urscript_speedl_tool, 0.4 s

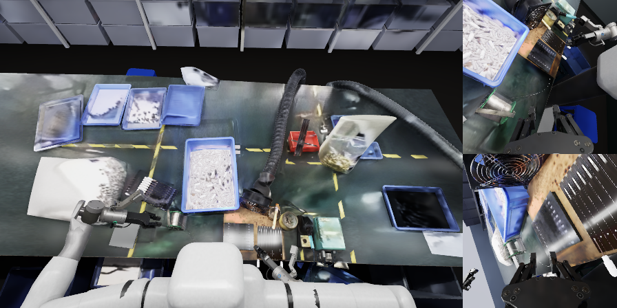R 129 1124 79, -54 53 65, 33 85 -41, 22. L -319 977 182, 81 59 -2, 37 -53 -76, 30. Camera 1234, 0 88 47, 100 0 0

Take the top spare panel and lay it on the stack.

speedl(in_tool([0.008, -0.001, -0.006, -0.01, -0.03, -0.03]), a=5) # right
rq_move(172) # right
speedl(in_tool([0.000, 0.000, 0.000, 0.00, 0.00, 0.00]), a=5) # left
rq_move(149) # left
